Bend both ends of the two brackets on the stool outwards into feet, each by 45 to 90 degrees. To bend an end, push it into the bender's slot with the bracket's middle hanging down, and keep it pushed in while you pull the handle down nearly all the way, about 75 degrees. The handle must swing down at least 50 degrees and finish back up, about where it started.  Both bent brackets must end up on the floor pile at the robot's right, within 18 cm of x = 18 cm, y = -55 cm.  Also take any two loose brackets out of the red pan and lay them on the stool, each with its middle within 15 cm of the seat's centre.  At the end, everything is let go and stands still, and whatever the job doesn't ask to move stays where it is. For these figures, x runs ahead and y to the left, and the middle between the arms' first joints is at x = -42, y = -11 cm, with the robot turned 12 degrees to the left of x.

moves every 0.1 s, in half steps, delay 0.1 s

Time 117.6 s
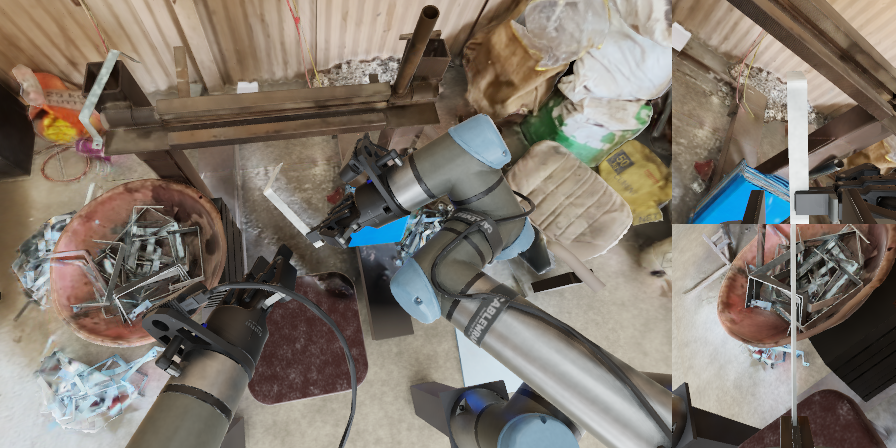C570 R496643298427566481523550583002 L484625285523550583572434520046

L504504514
L510518546
L521540585
L530562607499498499500
L533570601
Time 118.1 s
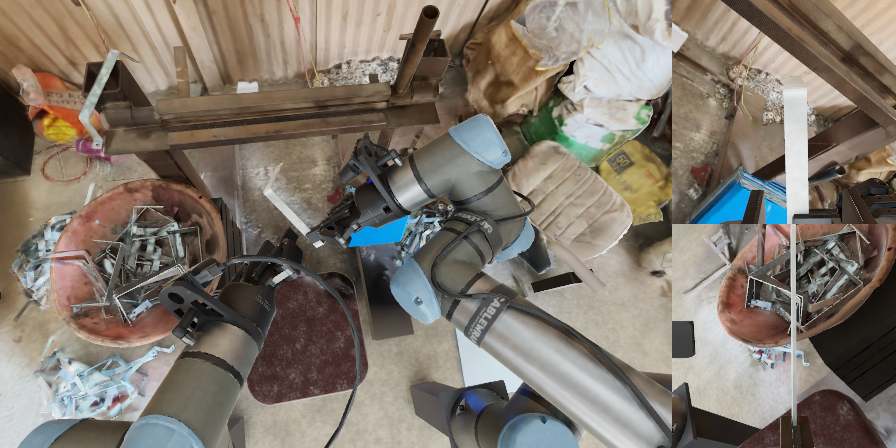C570 R496643298427566481523550583002 L486629295523550583572434520046

L527554569
L512528532
L505506507
hold
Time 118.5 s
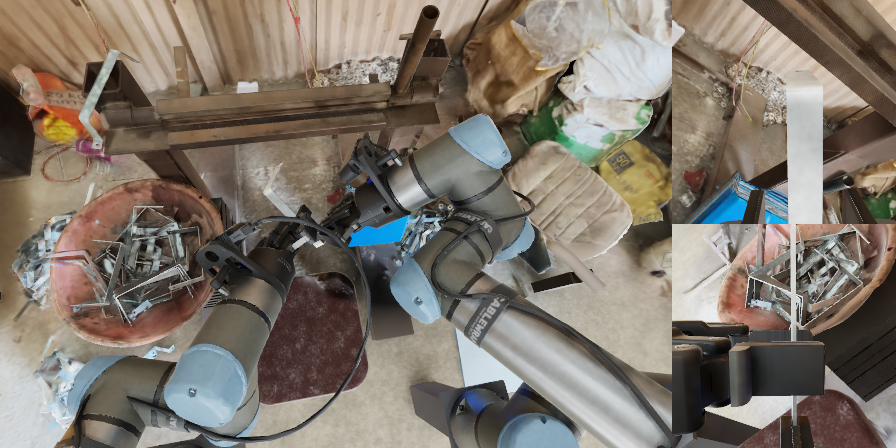C570 R496643298427566481523550583002 L490638306523550583572433521046

hold
hold
L500500500500500500460
L500500500500500500460
L500500500500500500460
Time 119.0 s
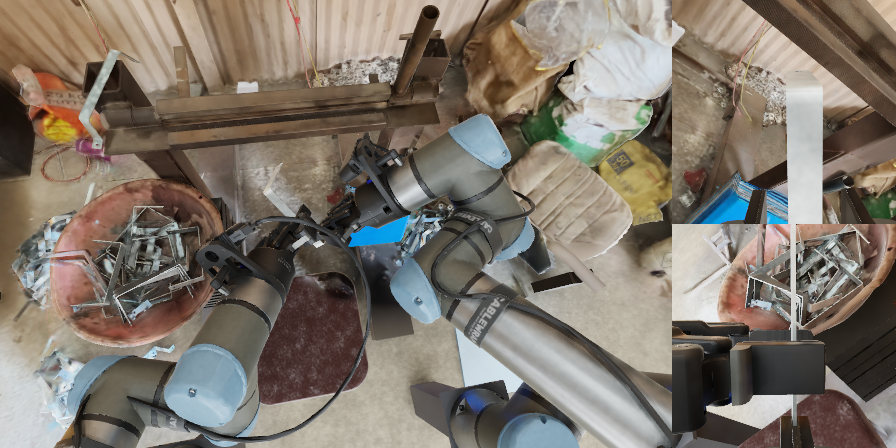C570 R496643298427566481523550583002 L490638306523550583572433521036

L500500500500500500473
L500500500501500499482
L500500500501500499482
L501500501500500500482
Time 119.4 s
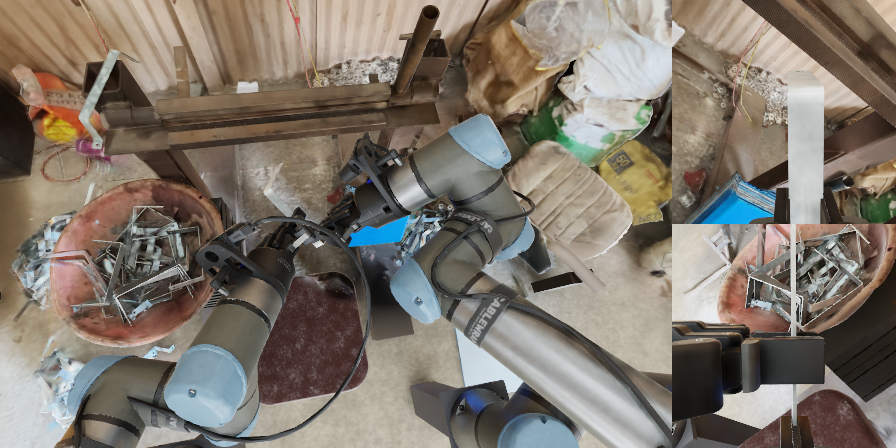C570 R496643298427566481523550583002 L490638306523550583571433520018

hold
hold
hold
hold
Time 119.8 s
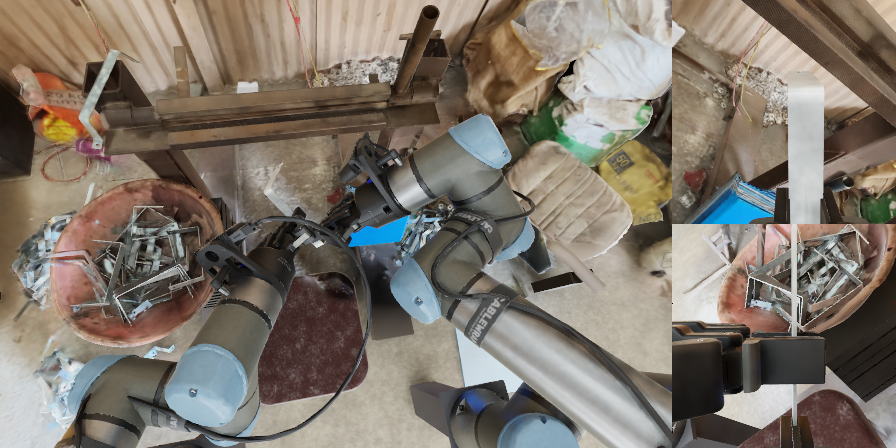C570 R496643298427566481523550583002 L490638306523550583572433521018

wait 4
R500500500500500500540
R501498501500500500540
R501498501500500500540
R504496501499500499537
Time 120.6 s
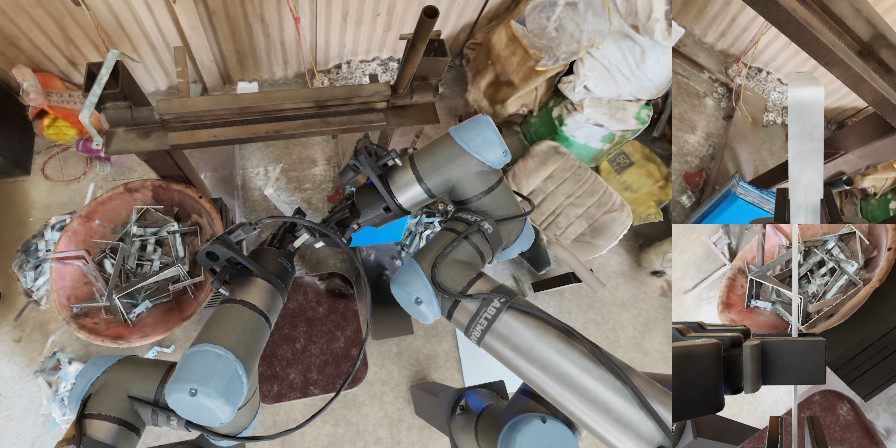C570 R496643297427566481523550583021 L490638306523550583572433521018

R507492504500500500524
R509490505500500500511
R513486506
R516482506
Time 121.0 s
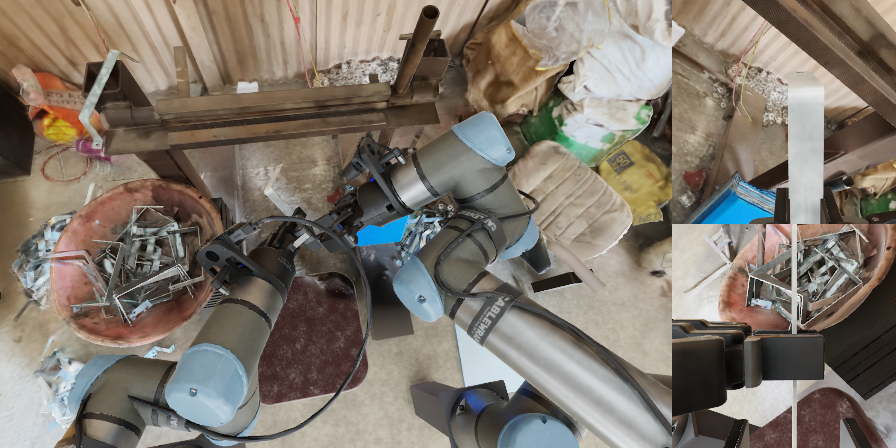C570 R497642298428566480523550583052 L490638306523550583572433521018

R529470510503498500500
R538462512506498500500
R558442525514494499500
R570430536520492499500
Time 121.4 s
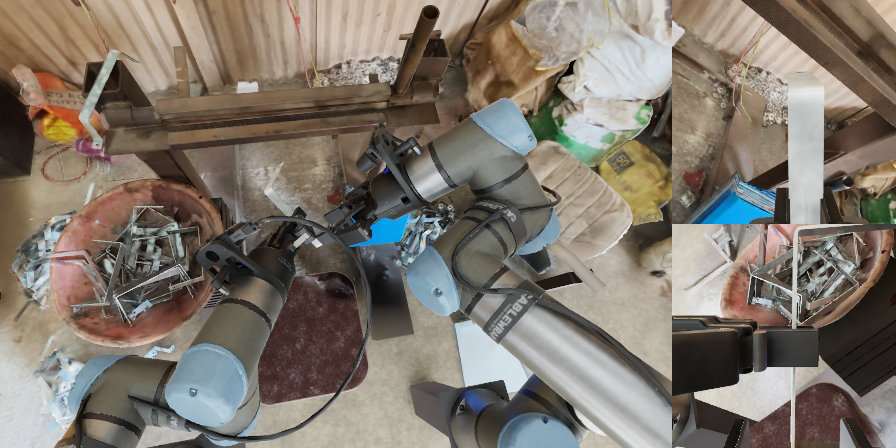C570 R503637299428567481522548585052 L490638306523550583572433521018

R577420549524490497500
R573420554523490499500
R570420560523490499500
R569420561523490499500
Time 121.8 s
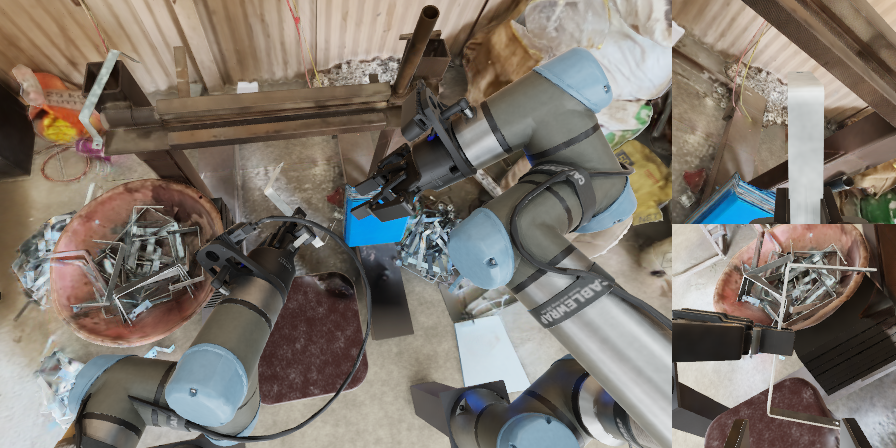C570 R516623308430570486517536592052 L490638306523550583572433521018

R565422566521490497500
R562422569521490497500
R559424572521490497500
R557424572524490497500
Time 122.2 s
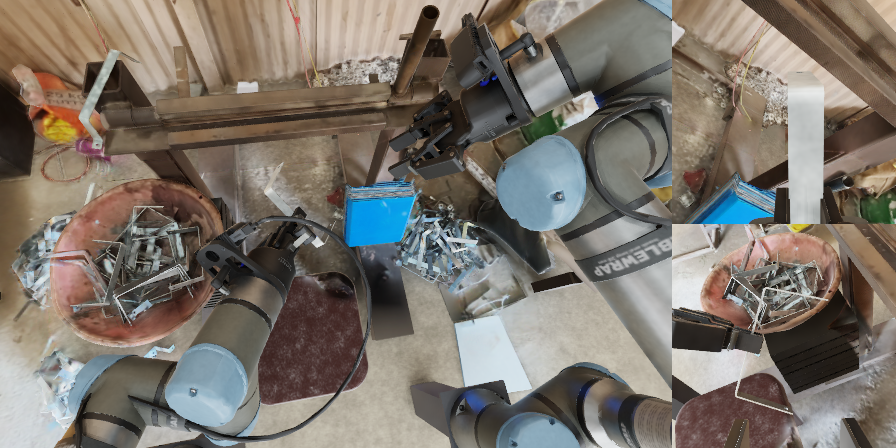C570 R528608320431572491511523597052 L490638306523550583572433521018

R554424575523490499500
R553424576523490499500
R550424579521490497500
R549424581522490496500
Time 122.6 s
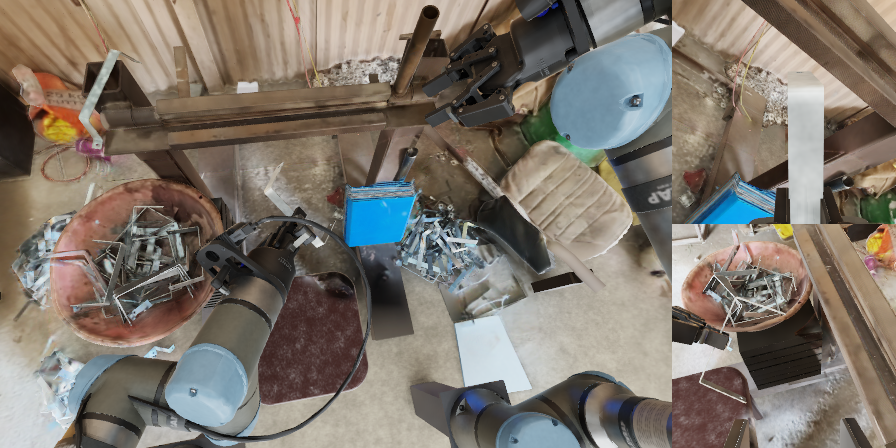C570 R537594333432574497505508600052 L490638306523550583572433521018

R547424582521490497500
R549426581521490497500
R544430577521490497500
R543434573521490497500
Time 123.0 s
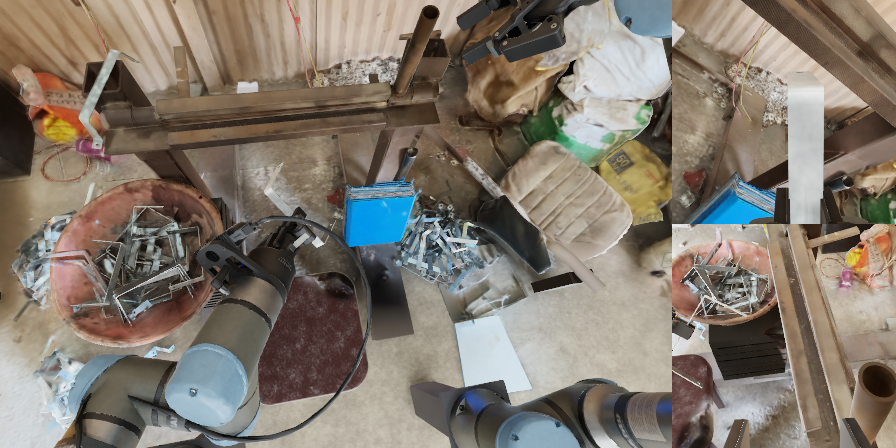C570 R546580348434575503498494600052 L490638306523550583572433521018

R533448559515492498500
R527458548511494499500
R514480526
R508492512
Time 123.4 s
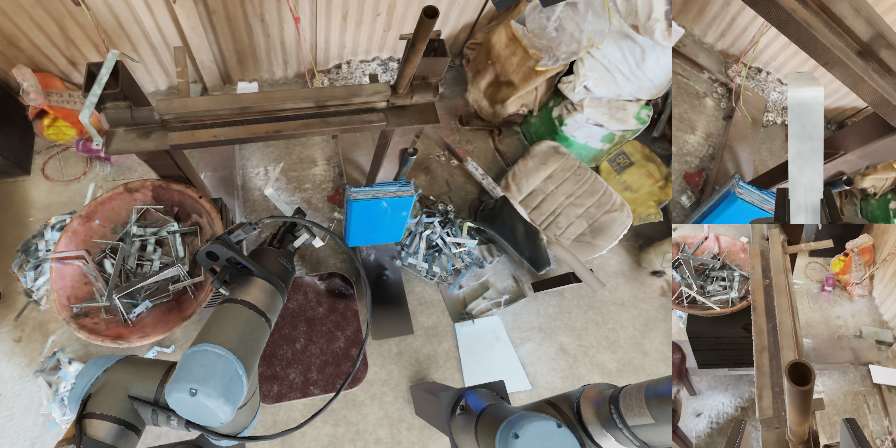C570 R551570358434575507493485599052 L490638306523550583572433521018

hold
hold
R492512503
R464540511
R430572515
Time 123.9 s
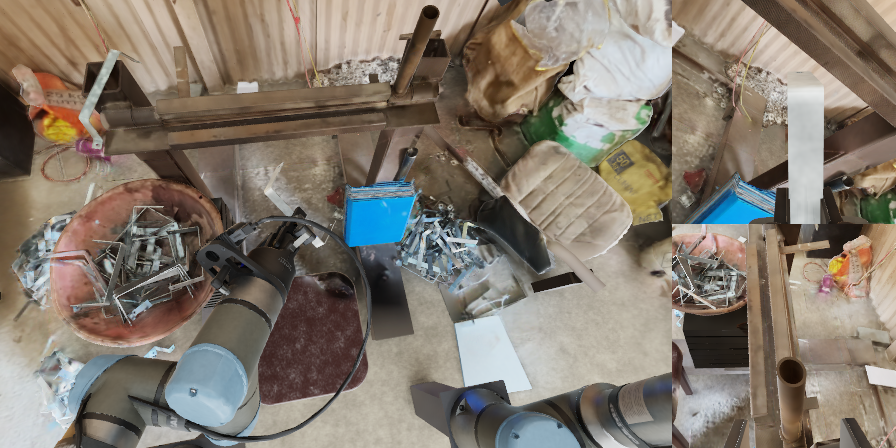C570 R551571359434575507493484599052 L490638306523550583572433521018

R409592512
R411590504
R436566497
R471530496
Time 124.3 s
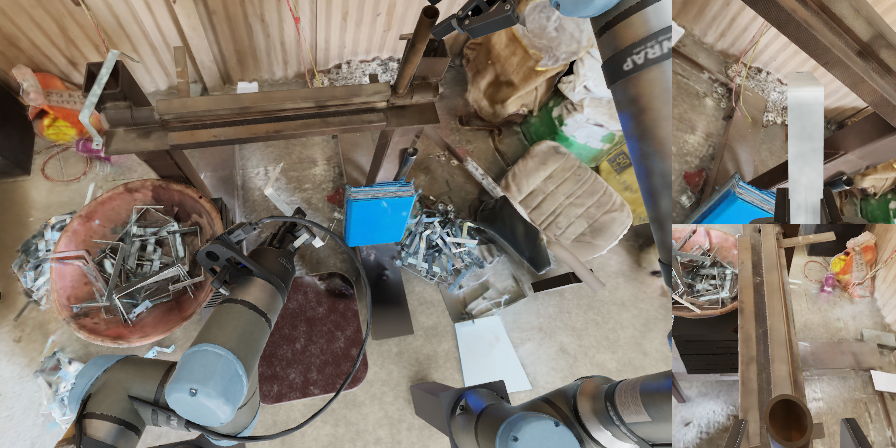C570 R536587361434575507493485599052 L490638306523550583572433521018

R493506499
hold
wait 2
L498498506503500503490
L497496524509500514490
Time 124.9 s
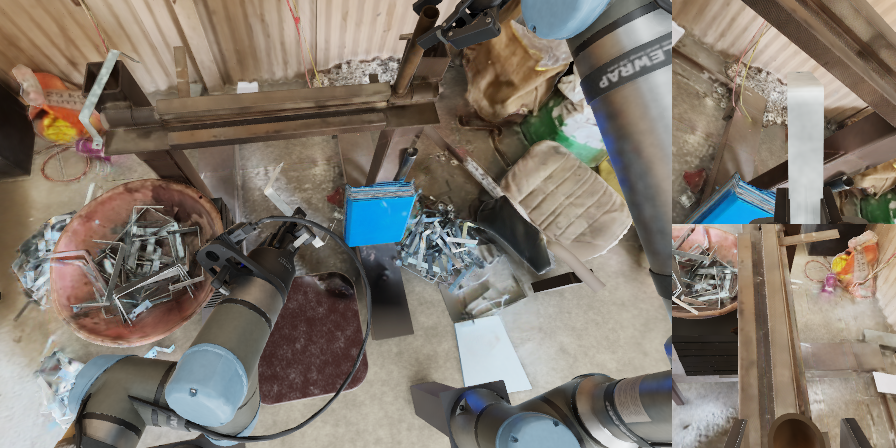C570 R533589361434575507493485599052 L490638306523550583572433520018

L496494550519502527490
L496496571526502540490
L496498582531500549490
L502502585534496555490
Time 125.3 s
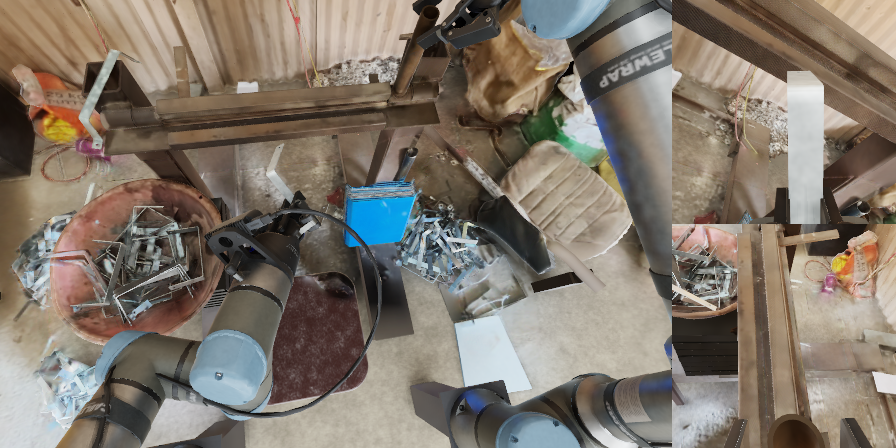C570 R533589361434575507493484599052 L489637316515543589583445512018

L506510578535492557490
L508522566533490556490
L510532546530486553490
L510538531525486547490
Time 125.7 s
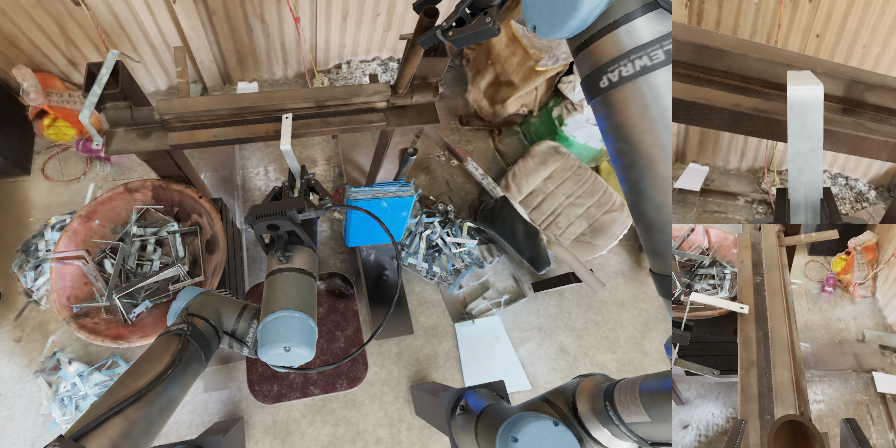C570 R533589361434575507493484599052 L490639329498524597597476508018

L509540514519486539490
L504536504512488529490
L504524498508492518490
L501512499503496508490
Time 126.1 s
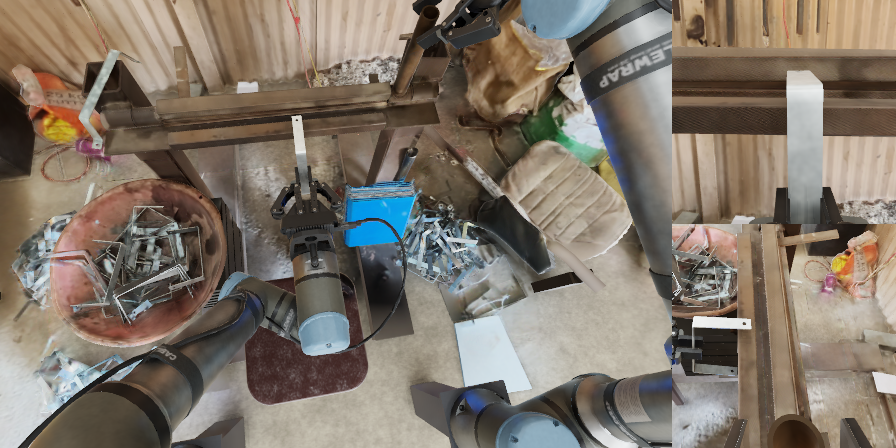C570 R533589361434575507493484599052 L492645332486511598599498515018

hold
hold
hold
hold
R501500499499500499479 L500504506
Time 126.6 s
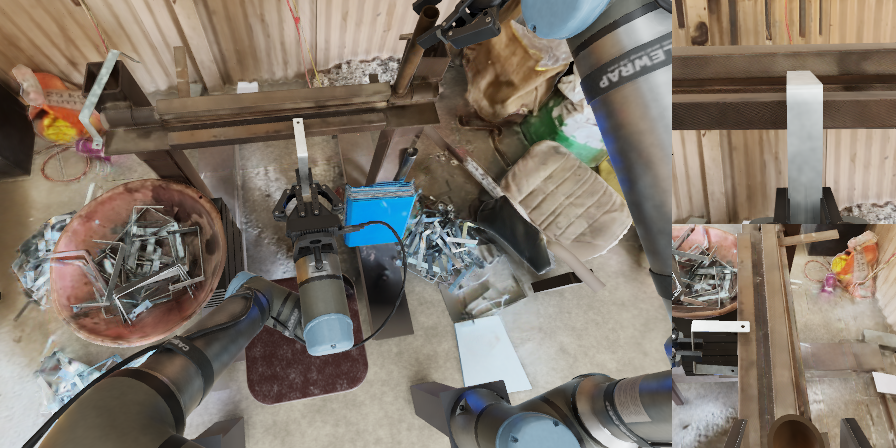C570 R533589361434575507493484599052 L492646332484510598599500516018

R501500499499500499479 L498510511
R500500500500500500479 L497512516
R499504501500500500495 L495514517
L497512519
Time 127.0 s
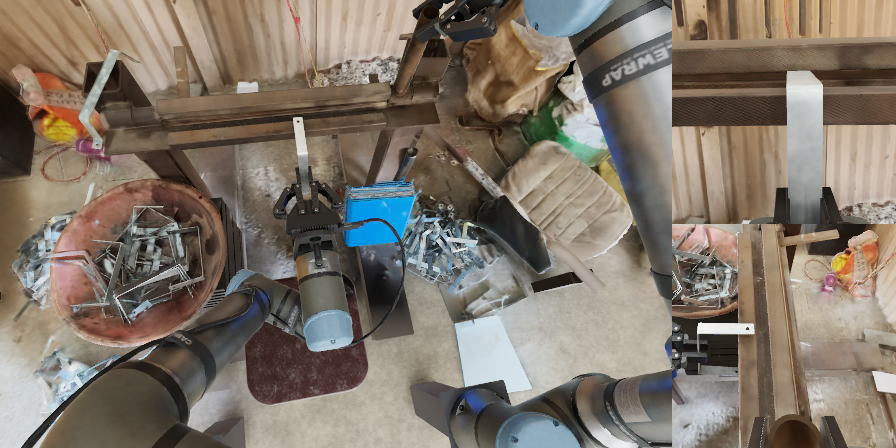C570 R534589361434575507493484599031 L492648334484510598599500516018

L495514517
L497508519
L496504520
L498500514
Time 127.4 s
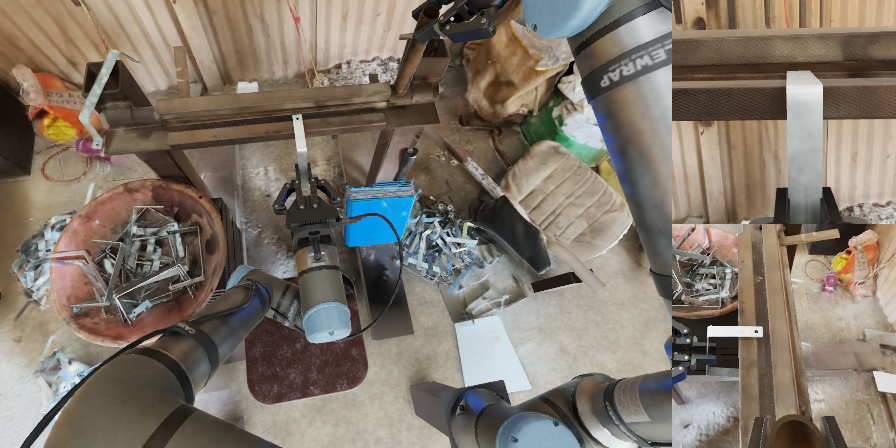C570 R533589360434575507493485599031 L491650337484510598599500516018

L497502513
L497502516
L497502516
L497502513503500500490
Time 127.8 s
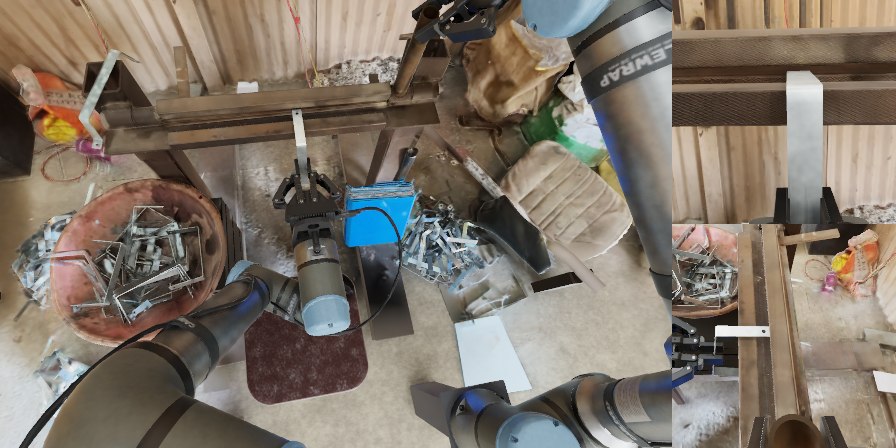C570 R533589361434575507493485599031 L491649340484510598599500516018

L497502513
L495502514506500500490
L497502513
L498502509
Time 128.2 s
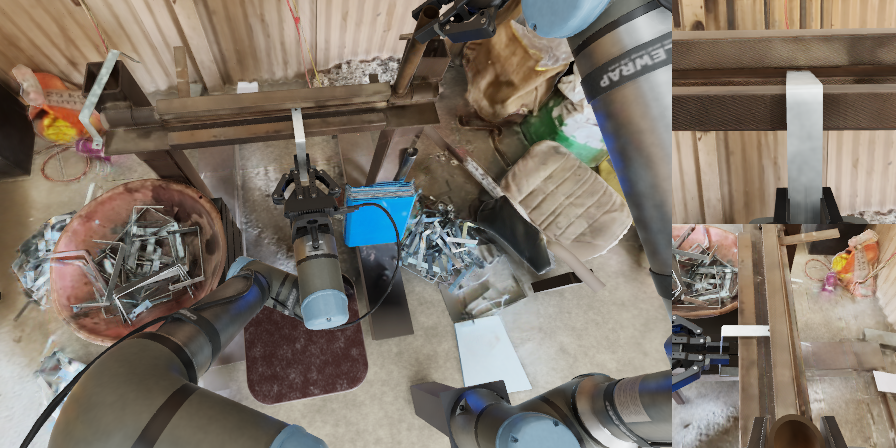C570 R533589361434575507493485599031 L490650342485507599599499516018

L498502509504500501490
L498502509506500502490
L496502510507500501490
L498502509506500500490
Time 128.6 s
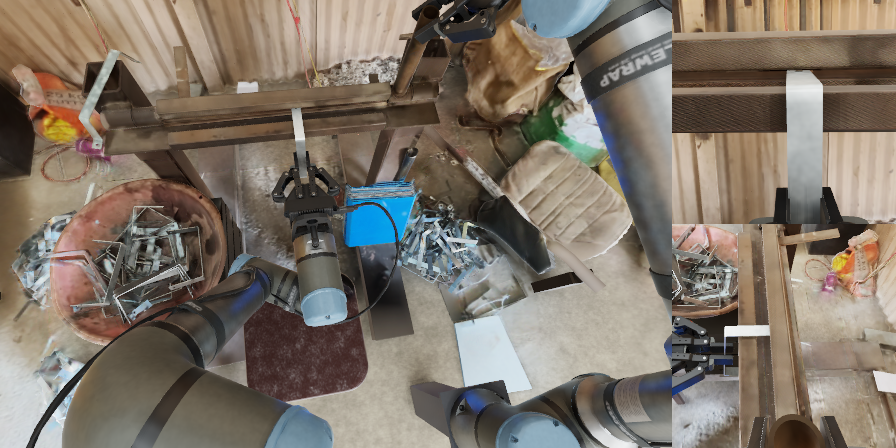C570 R533589361434575507493485599031 L490650344485504599599500515018

L498502509506500500490
L499502507504500501490
L498500506
L499500504504500501490
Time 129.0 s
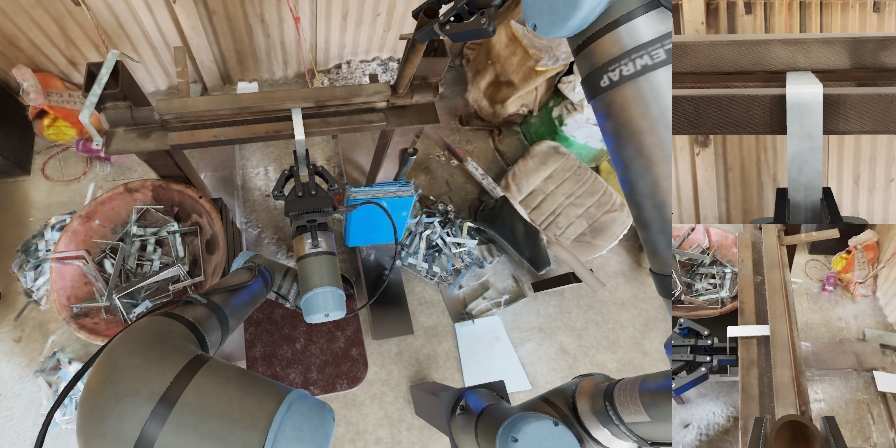C570 R533589361434575507493485599031 L490650345485501599599499515018

L499500504
L498500506
L498498506503500500490
L498498506
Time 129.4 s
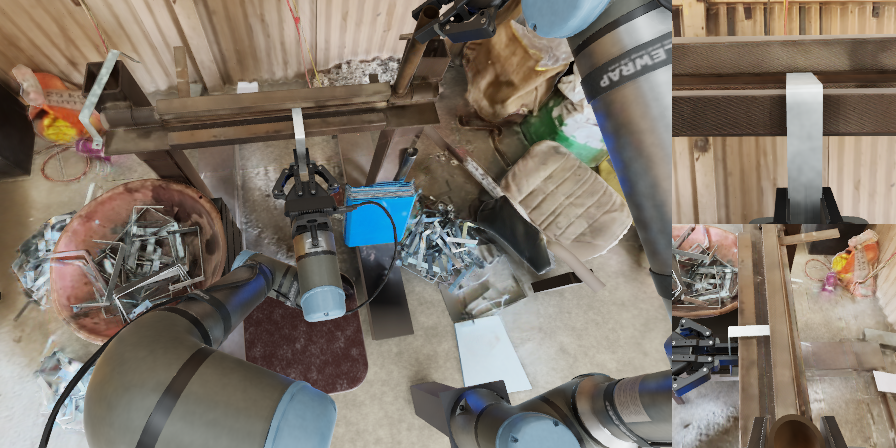C570 R533589361434575507493485599031 L490650346485499599599499515018

L499498504504500501490
L497496503
L497496503
L499494504
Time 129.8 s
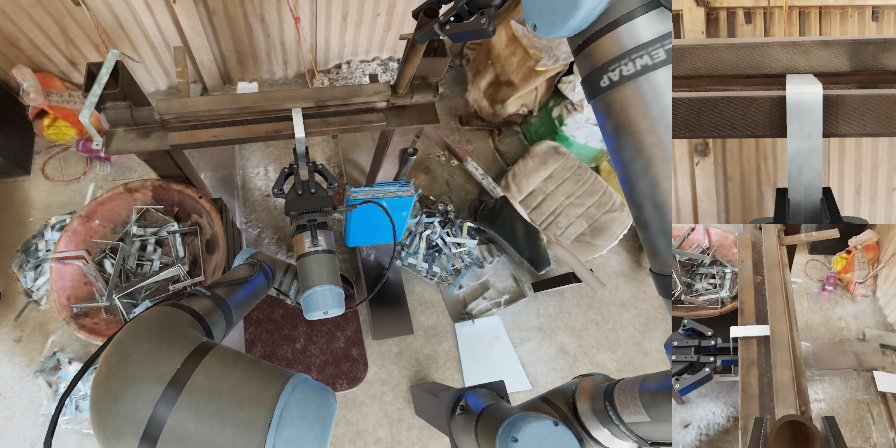C570 R533589361434575507493485599031 L490650346485497599599500515018

L499492504
L498492506
L500500500
L500500500500500500490
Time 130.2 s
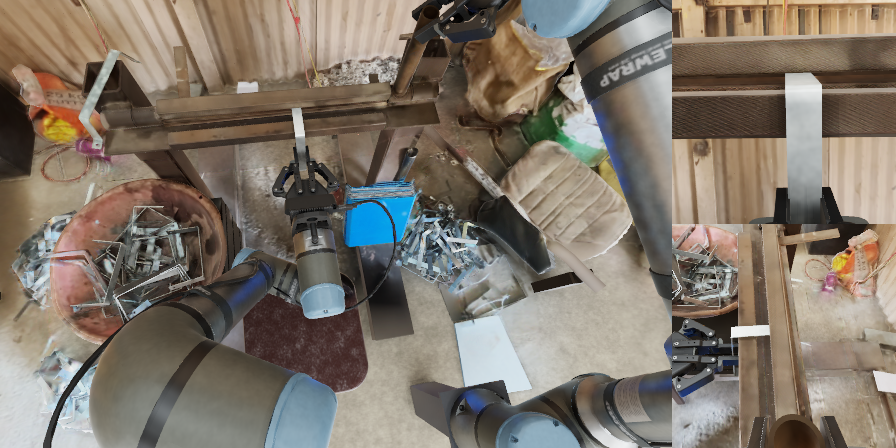C570 R533589361434575507493485599031 L490650347485498599599500515018

hold
hold
hold
hold
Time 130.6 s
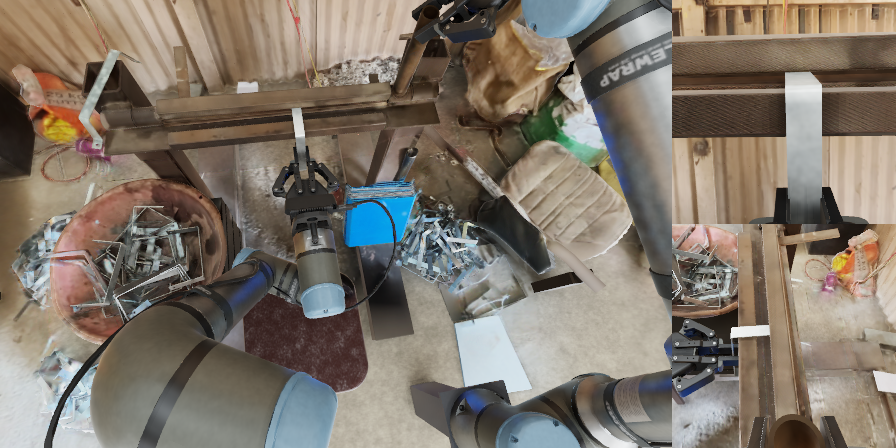C570 R533589361434575507493485599031 L490650347485498599599500515018

R500500494504500501500 L497498500
R502502489507500501500 L496498502
R503504479514500502500 L496500504504500501490
R505504473519500503500 L498502506506498502490
R505506467521500503500 L498502506509498502490
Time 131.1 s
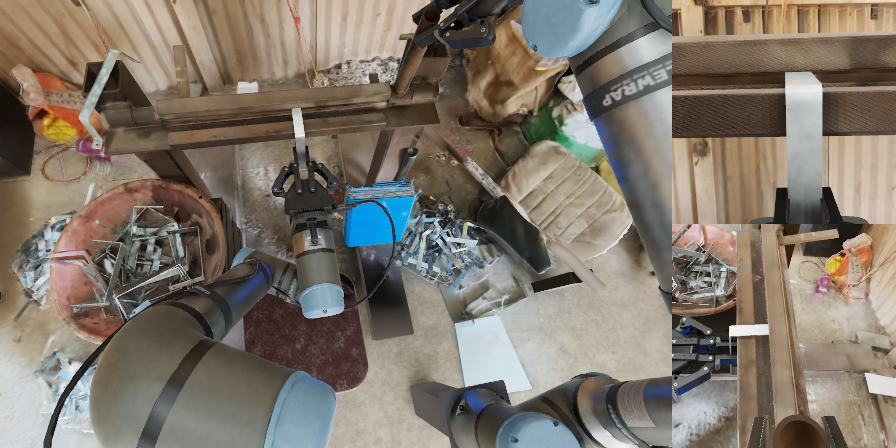C570 R534590359434574512493479597031 L490650347485497599599501515018

R505508467520500504500 L498502506507500501490
R503504479511500502500 L499500504
R503506479513500503500
R504508477514500502500
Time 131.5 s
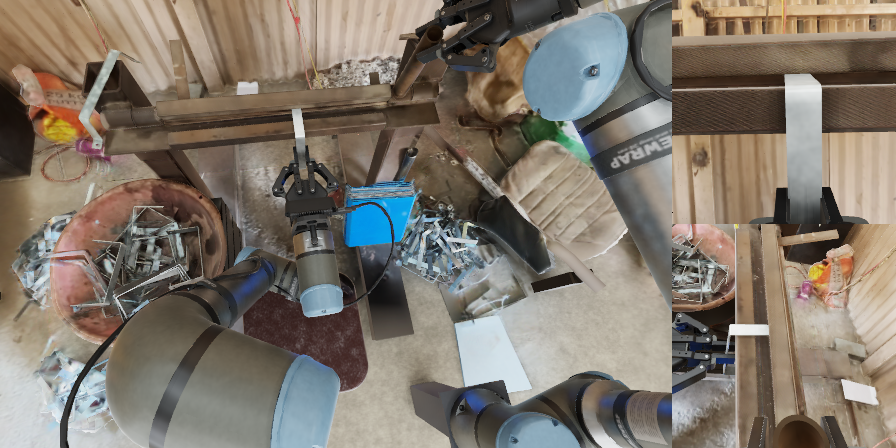C570 R534591354432571519494468595031 L490651348485493599599501515018

R507512468521500503500 L497500503
R500500500500500500500 L500500500
R500500500500500500500
R499498504 L500500497
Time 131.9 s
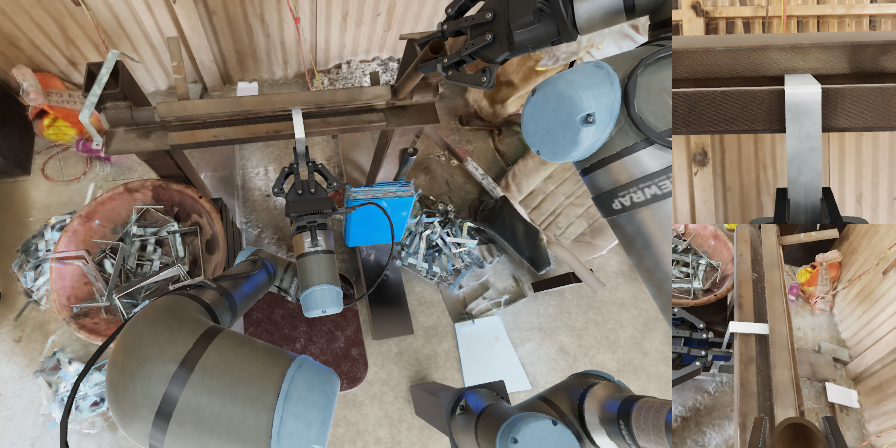C570 R535592351431569524494462592031 L490651348485493599599501515018

R502504491
L499500499500500500514
L500500500500500500511
L500500500500500500511
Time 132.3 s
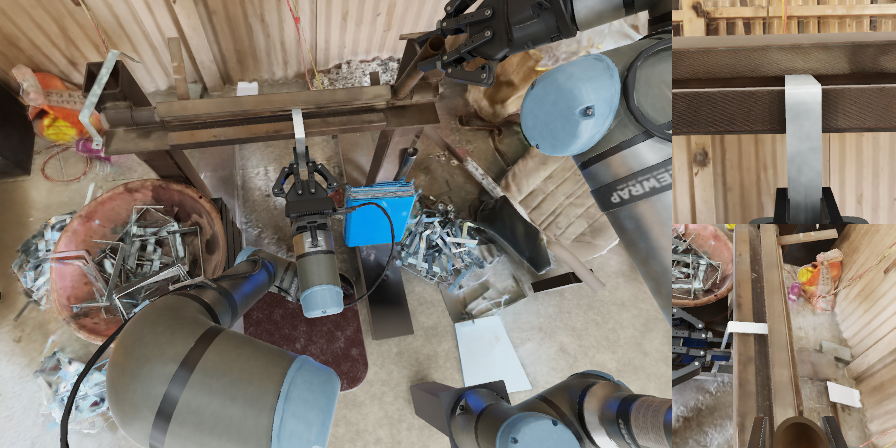C570 R535592351431569525494461592031 L490651347485493599599501515022

hold
hold
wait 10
R502500491504500501500
R503504481509500502500
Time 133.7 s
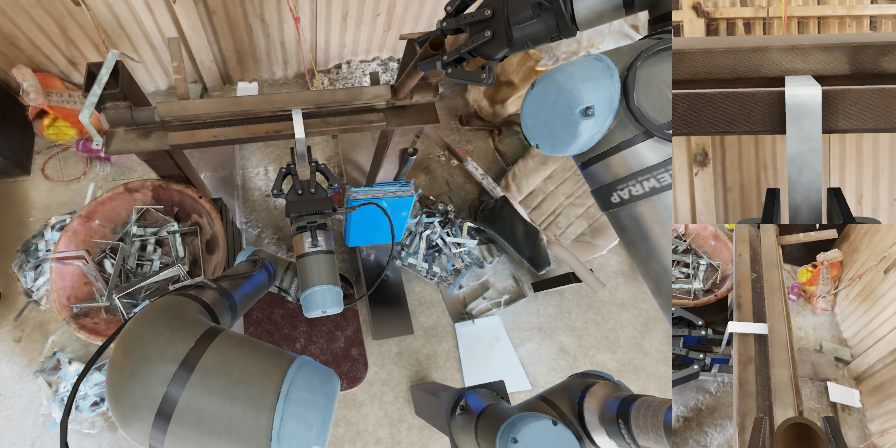C570 R535592351431568525494461592031 L490651347485493599599501515029

R504510477514500502500
R500510479514500502500
R500510482514500502500
R500512482511500502500
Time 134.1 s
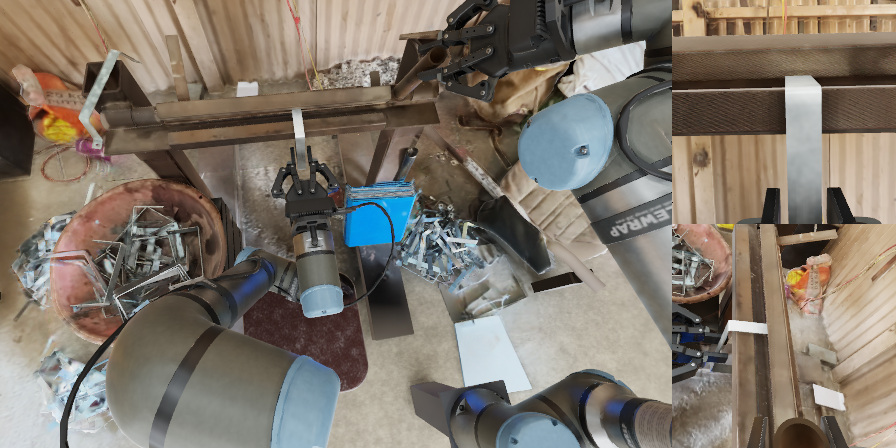C570 R535593348431565530495454588031 L490651347485493599599501515029

R500514482511500502500
R500516482511500502500
R499516483513500501500
R499518483513500501500
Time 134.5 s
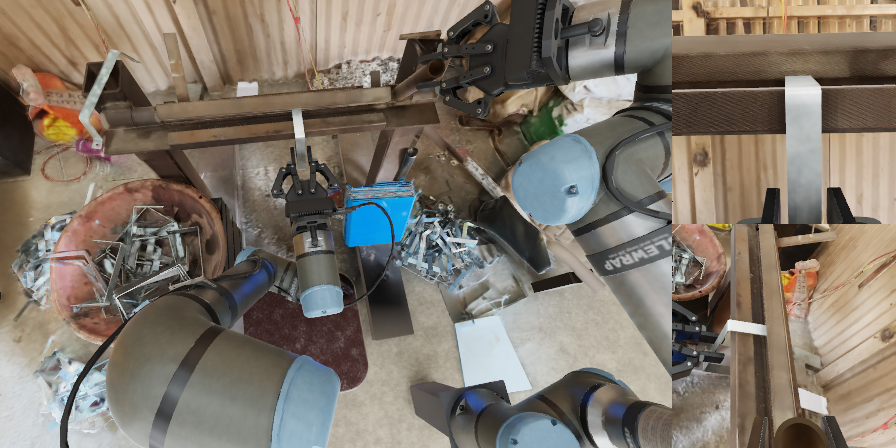C570 R535595345430561536496446584031 L490651347485493599599501515029

R502518483513500501500
R503520481511500502500
R503520481511500502500
R502520483511500502500
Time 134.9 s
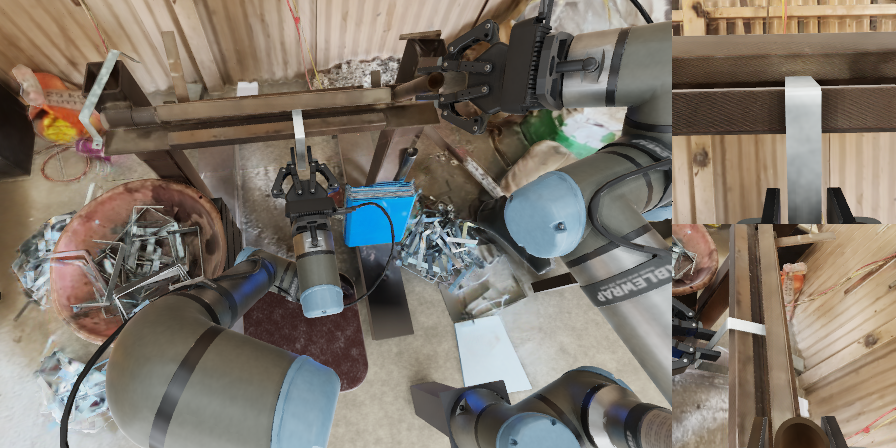C570 R535597342429557541497439579031 L490651347485493599599501515029

R500520484513498501500
R500522484513498501500
R500522484513500501500
R502524486510500501500
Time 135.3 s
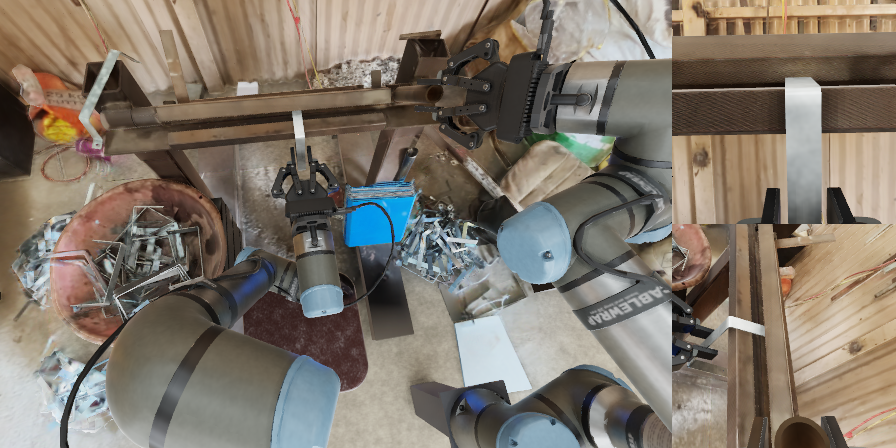C570 R536600339428552546497432573031 L490651347485493599599501515029

R502524486510500501500
R502524486510500501500
R503526484511500502500
R502526486511500502500
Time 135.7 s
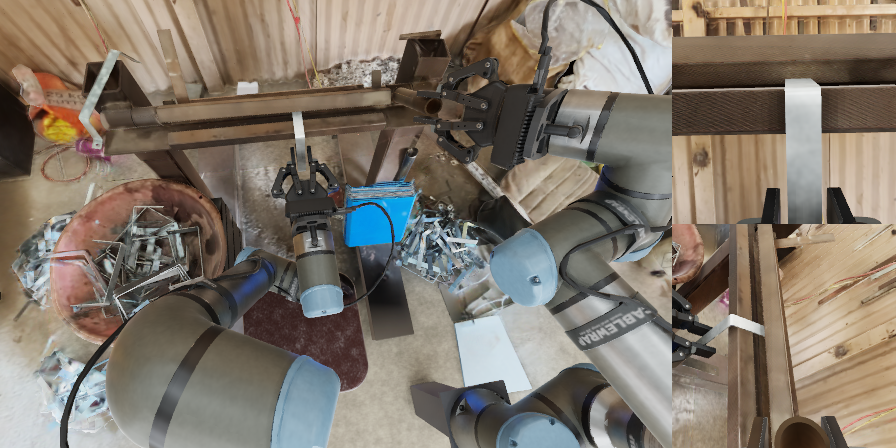C570 R536602337427547550499426567031 L490651347485493599599501515029

R503526487513500501500
R503526487511500499500
R503526487511500499500
R502526489510500501500
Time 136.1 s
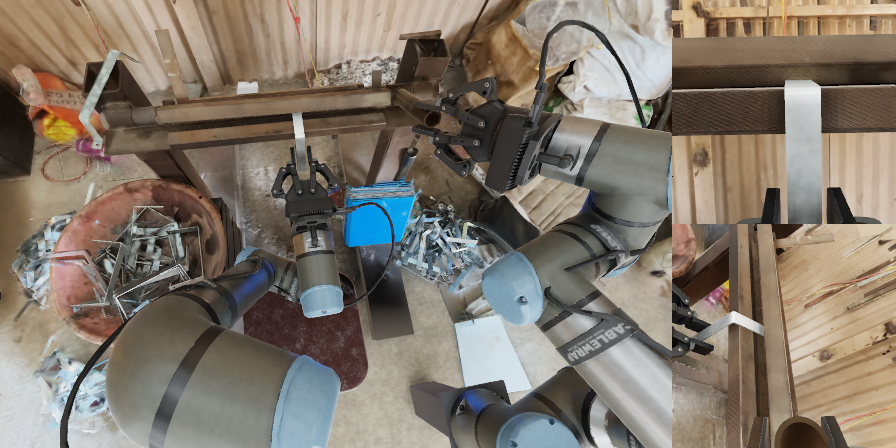C570 R536605335426541554500420560031 L490651347485493599599501515029

R499528489510500501500
R498528490510500501500
R500530492511500499500
R502530491511500499500
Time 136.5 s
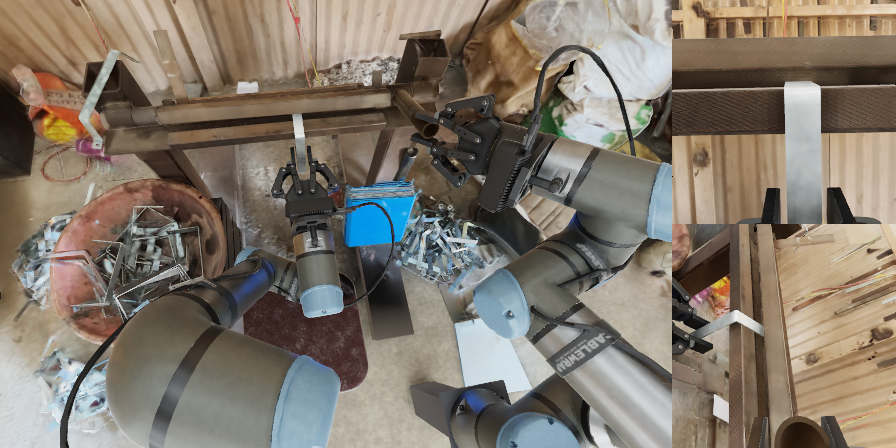C570 R536608333426535557501416554031 L490651347485493599599501515029

R502532491511500499500
R502532491510500501500
R502532491510500501500
R502534491510500501500
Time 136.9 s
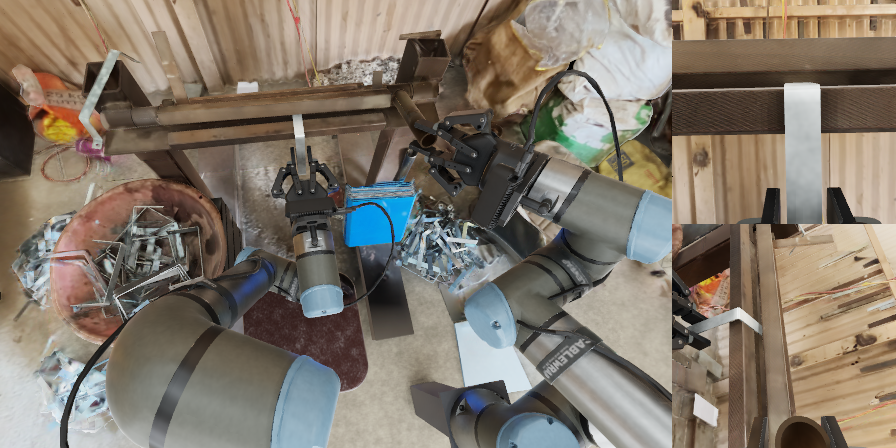C570 R537611331425529560502411546031 L490651347485493599599501515029

R502534491511500499500
R501532493511500499500
R501534493510500501500
R501534493510500501500
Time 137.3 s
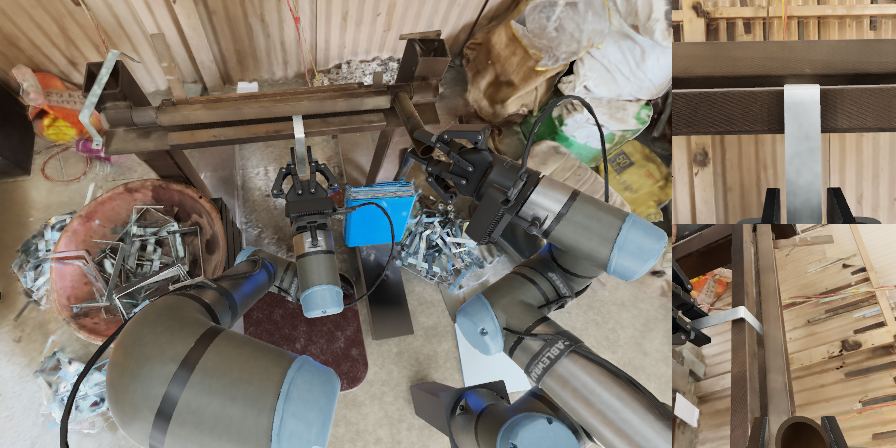C570 R537614329425523562503408538032 L490651347485493599599501515029

R502534494510500501500
R502534494510502498500
R501534496511502499500
R500536497511500499500
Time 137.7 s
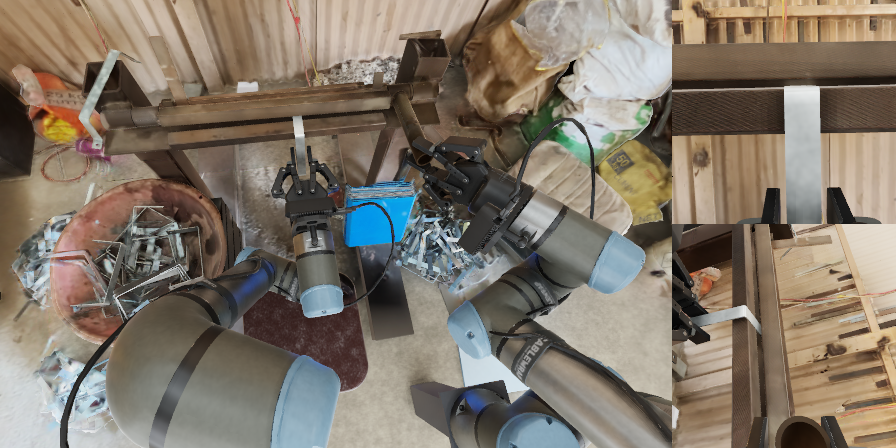C570 R537618328425516564505405530032 L490651347485493599599501515029

R499536499510500501500
R500536497508500500500
R503536497508502500500
R504536498510500498500
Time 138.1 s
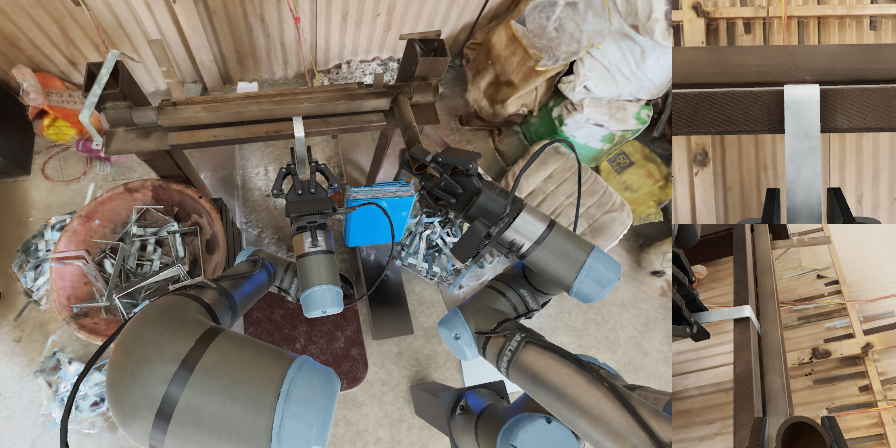C570 R537621327425509565507403521032 L490651347485493599599501515029

R503536500510500498500
R503536500510500498500
R503538500510502501500
R503538500510502501500
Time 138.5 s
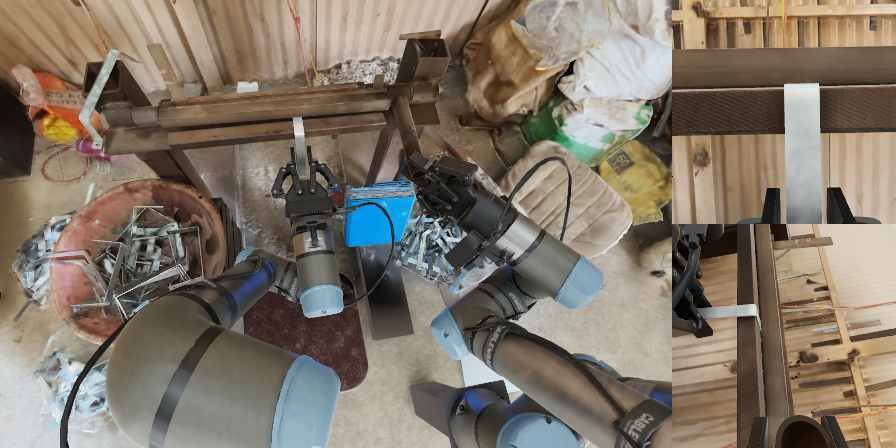C570 R537625326424503565507401513032 L490651347485493599599501515029

R501536501508502500500
R501536501508500500500
R503528503
R503522503
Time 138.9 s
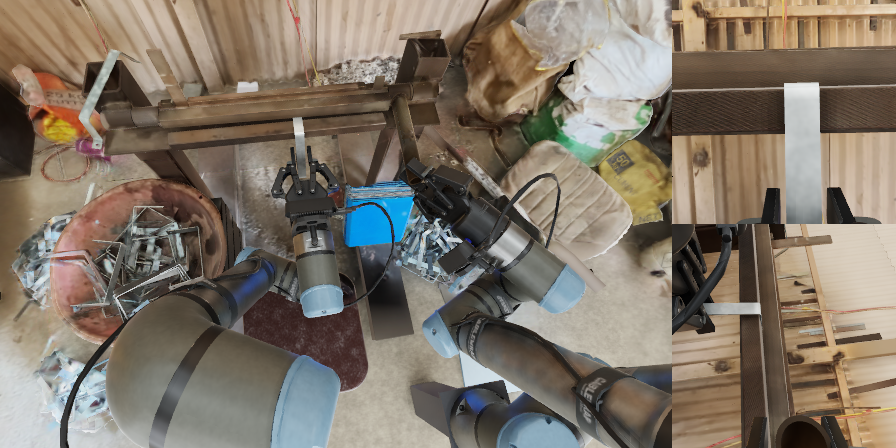C570 R537628326424496565509401505032 L490651347485493599599501515029

R503500505488502495500
R503488505478502494500
R503474505474502493500
R502468507467502492500
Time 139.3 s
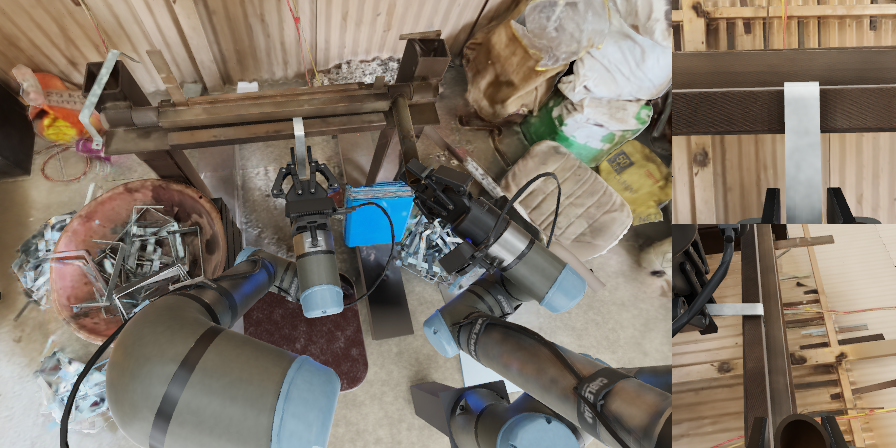C570 R537628326424501565508401511031 L490651347485493599599501515029

R500456508471502496500
R501448511466500496500
R502462510479500497500
R503484505491500498500
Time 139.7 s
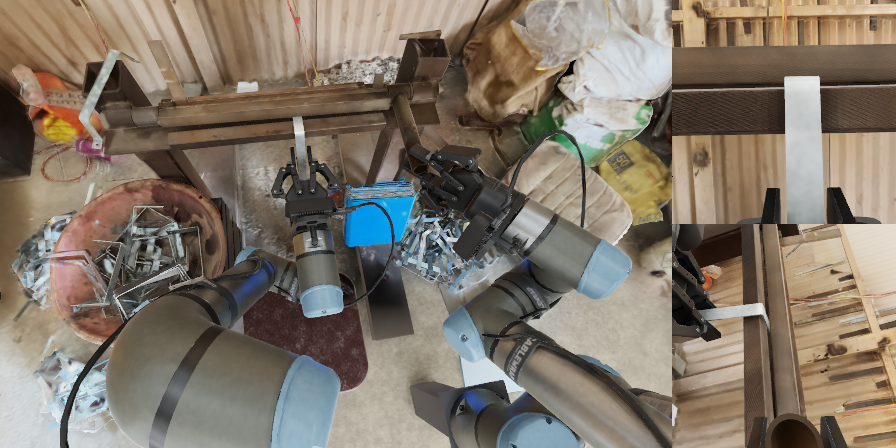C570 R537620327425517564504405531031 L490651347485493599599501515029

hold
hold
R500500500
hold
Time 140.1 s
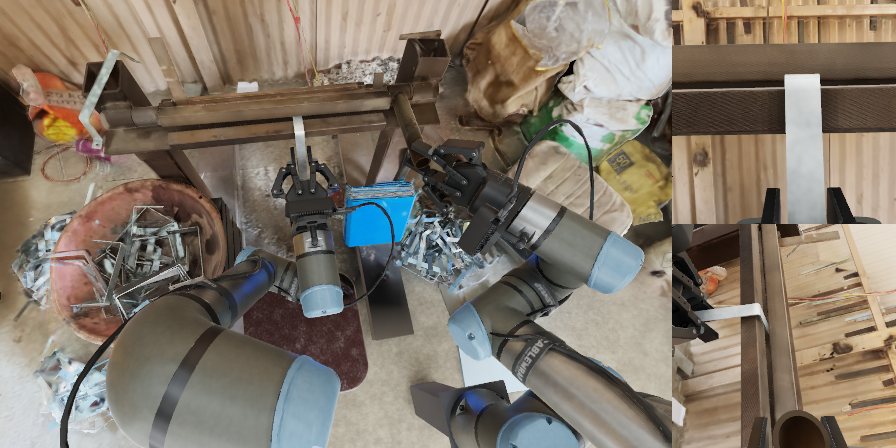C570 R537619328425519563504405532031 L490651347485493599599501515029

hold
hold
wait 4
R507494501497500500500 L500500494489500498500
R513488503494500500500 L501498490477500496500
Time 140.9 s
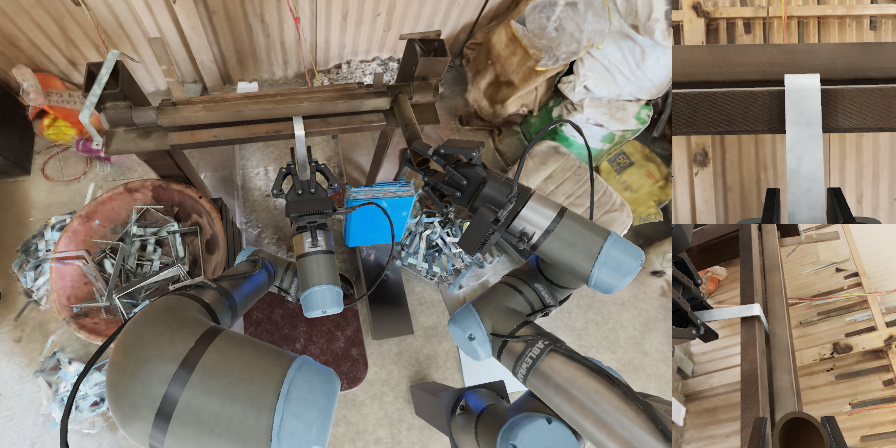C570 R537619328425519563504406533031 L490651347485494599599501515029

R511490502 L500494484468500493500
R504494501 L502492486470500495500
L500492484470500495500
L503492484470500495500
